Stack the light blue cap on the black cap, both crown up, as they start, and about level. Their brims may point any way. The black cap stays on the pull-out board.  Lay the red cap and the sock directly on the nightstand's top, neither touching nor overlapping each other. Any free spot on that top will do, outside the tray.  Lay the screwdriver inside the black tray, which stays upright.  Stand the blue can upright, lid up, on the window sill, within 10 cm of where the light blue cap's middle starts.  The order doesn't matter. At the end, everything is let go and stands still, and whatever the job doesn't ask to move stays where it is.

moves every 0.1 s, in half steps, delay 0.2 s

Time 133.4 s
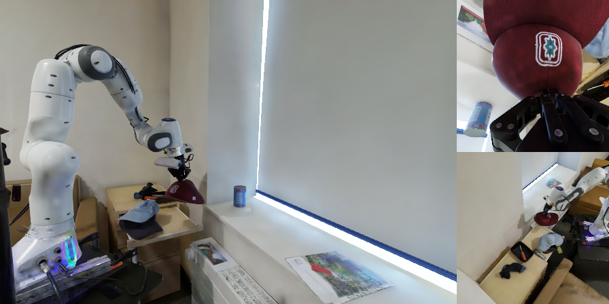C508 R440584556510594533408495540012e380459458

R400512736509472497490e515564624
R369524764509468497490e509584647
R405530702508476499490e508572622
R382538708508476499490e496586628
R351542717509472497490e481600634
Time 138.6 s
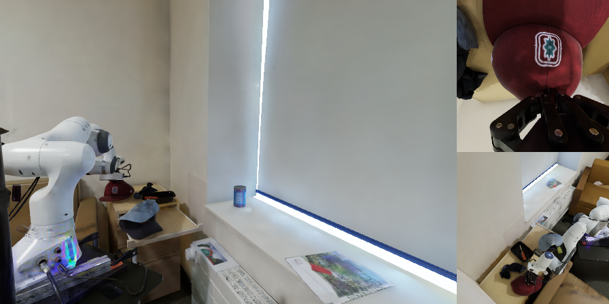C508 R306613653484579559403500474011e344527509

R493514511507498502490
R494512508506498500490
R494512508
R494512506
R496512506
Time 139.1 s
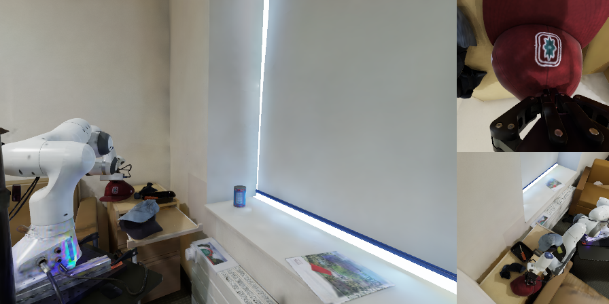C508 R306614654483578560403500474011e344530509

R497512503
R497510499
R497510497
R499508496
R498508494
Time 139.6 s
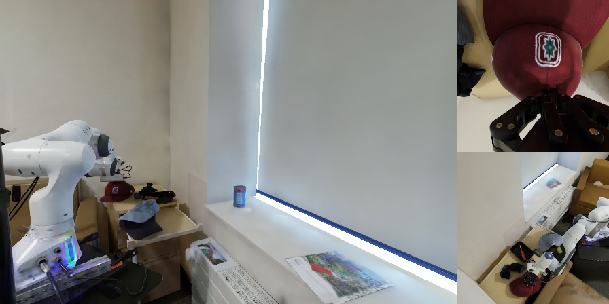C508 R305614655483576563404500474011e344532509

R500508494
R500508494
R500508494
R500508494
R500506494
R500506494
R500506494
R500506494497500499540
R501506496497502499540
R501504496497502499540
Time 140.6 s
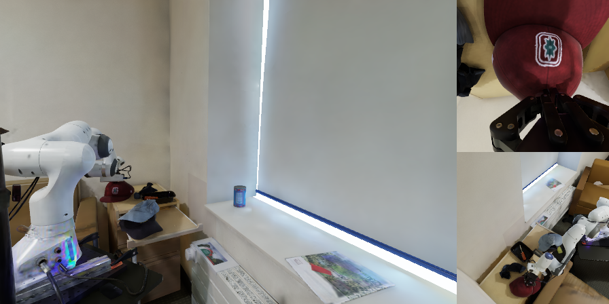C508 R305614655483576563404500473011e343532509

R501498497498502501540
R504496499498502501540
R506496498498502501540
R514466478500502500540
R522434459501502502531
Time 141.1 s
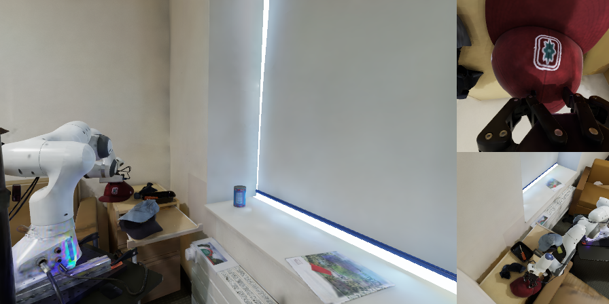C508 R304616654483577562404500473058e343530509

R526394442501502502521
R528360427501502502512
R522378435
R519376432
R518380430
